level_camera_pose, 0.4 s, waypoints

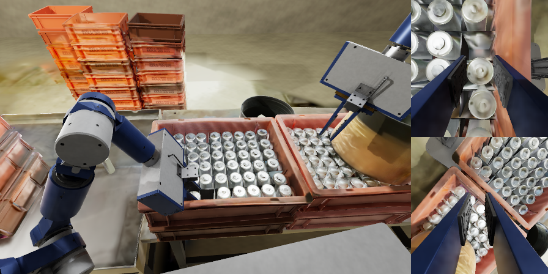R 286 310 323, -25 96 -11, -71 -11 70, 16. L -25 448 238, 44 90 4, 7 1 -100, 31. Base. Head -11 46. Camera 721, 0 71 70, 100 -1 0
R572577331475596489429489570016 L494612309544590504507501400031 B500500500 E500500

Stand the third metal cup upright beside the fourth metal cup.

R571577331475596489430490570015 L494612310544590503507500400025 E500499
